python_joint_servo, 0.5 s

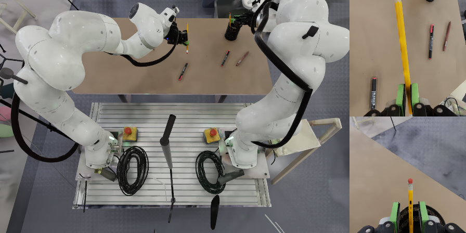R joints -5 14 -3 -118 90 136 -121, 692 -378 137, 61 61 -50, 71 -70 0, 24. L joints -33 6 -11 -122 -58 158 13, 476 -80 174, 19 -66 -72, -18 -75 64, 6. Camera -254 -18 960, 36 0 -93, 0 -100 0
right.servo_j([-0.087, 0.248, -0.050, -2.065, 1.577, 2.367, -2.119])
right.gripper.move(0.024)
left.servo_j([-0.583, 0.099, -0.185, -2.137, -1.014, 2.758, 0.224])
left.gripper.move(0.006)

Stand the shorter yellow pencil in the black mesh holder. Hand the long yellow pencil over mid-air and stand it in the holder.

right.servo_j([-0.095, 0.149, -0.070, -2.117, 1.477, 2.346, -2.003])
right.gripper.move(0.040)
left.gripper.move(0.000)
